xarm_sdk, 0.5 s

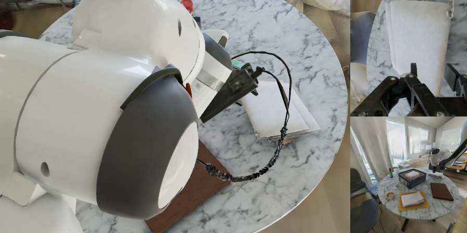R 532 -278 135, 17 -58 -80, -23 77 -60, 45. Camera -10 -192 869, 55 10 -83, 5 -99 -9
arm.set_servo_cartesian([532.5, -278.3, 134.7, -143.0, -0.2, -163.7])
arm.set_gripper_position(431)

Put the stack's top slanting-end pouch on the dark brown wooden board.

arm.set_servo_cartesian([531.3, -270.4, 111.2, -127.0, -0.1, -165.0])
arm.set_gripper_position(432)
